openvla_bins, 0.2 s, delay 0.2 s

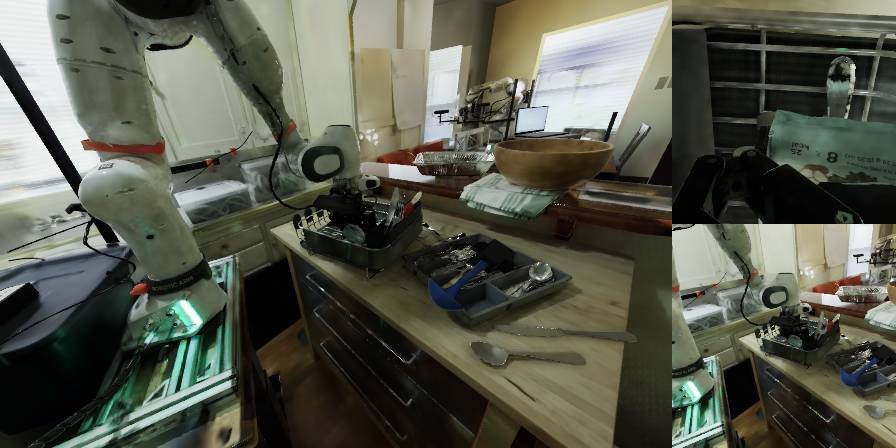R 66 52 716, 16 89 42, -79 -14 60, 80. Camera 444, -10 -90 -43

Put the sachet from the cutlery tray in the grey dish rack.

128 128 128 129 127 128 255
